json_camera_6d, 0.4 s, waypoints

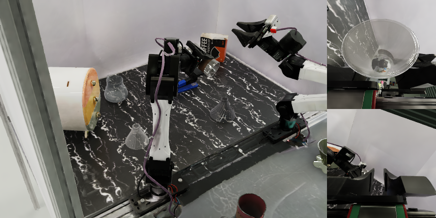R 280 -307 1280, -78 -62 -4, 59 -76 26, 30. L 173 -185 1400, 74 -19 64, 33 -73 -60, 69. Camera 938, 0 -79 -62
{"right": {"position": [0.280, -0.307, 1.280], "rotation": [0.192, -0.177, -0.965, 0.591, -0.764, 0.258], "gripper": 0.030}, "left": {"position": [0.173, -0.185, 1.400], "rotation": [-0.585, -0.657, 0.475, 0.331, -0.728, -0.600], "gripper": 0.069}}

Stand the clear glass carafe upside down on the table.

{"right": {"position": [0.272, -0.298, 1.291], "rotation": [0.145, -0.225, -0.964, 0.555, -0.788, 0.267], "gripper": 0.030}, "left": {"position": [0.148, -0.147, 1.387], "rotation": [-0.435, -0.892, 0.118, 0.560, -0.371, -0.741], "gripper": 0.027}}
